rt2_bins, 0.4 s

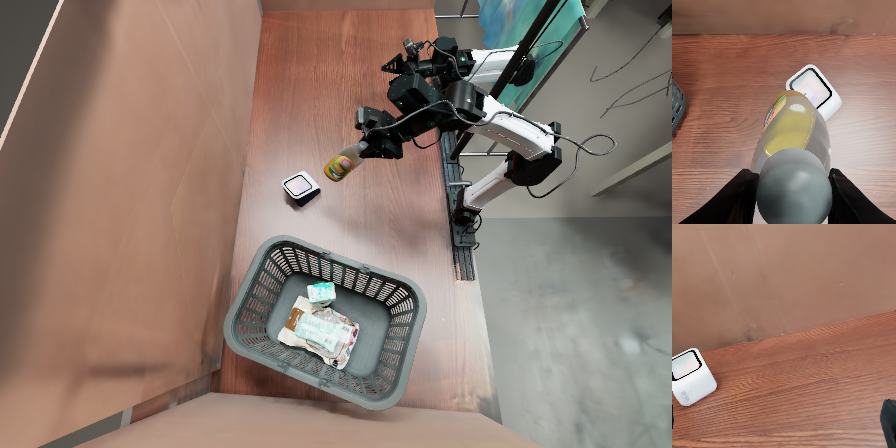R 243 -213 201, 99 17 -3, 15 -94 -31, 99. L 350 195 380, 72 0 -70, -1 -100 -1, 30. Camera 411 651 1072, 1 -35 -94, -100 0 -1

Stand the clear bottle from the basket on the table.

0 128 128 128 128 128 128 0 130 63 82 126 165 106 193
